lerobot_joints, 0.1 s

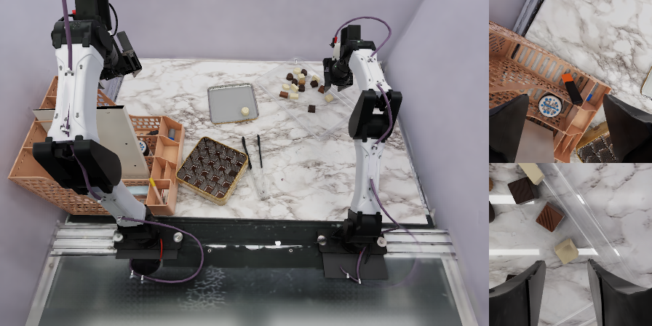R joints 0 146 140 -56 -2 -5, 573 -312 62, 47 2 -88, 7 -100 1, 45. L joints 4 94 110 -68 -16 -20, 373 377 292, 55 33 -77, 52 -86 0, 86. Camera -189 15 839, 48 1 -88, 2 -100 0
{"right_j1.pos": -0.3, "right_j2.pos": 145.9, "right_j3.pos": 140.0, "right_j4.pos": -56.0, "right_j5.pos": -1.6, "right_j6.pos": -5.2, "right_grip.pos": 53, "left_j1.pos": 4.2, "left_j2.pos": 94.4, "left_j3.pos": 109.8, "left_j4.pos": -68.0, "left_j5.pos": -16.0, "left_j6.pos": -20.2, "left_grip.pos": 99}

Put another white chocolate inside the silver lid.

{"right_j1.pos": -0.9, "right_j2.pos": 146.1, "right_j3.pos": 140.6, "right_j4.pos": -56.0, "right_j5.pos": -5.0, "right_j6.pos": -12.6, "right_grip.pos": 53, "left_j1.pos": 4.2, "left_j2.pos": 94.4, "left_j3.pos": 109.8, "left_j4.pos": -68.0, "left_j5.pos": -16.0, "left_j6.pos": -20.2, "left_grip.pos": 99}
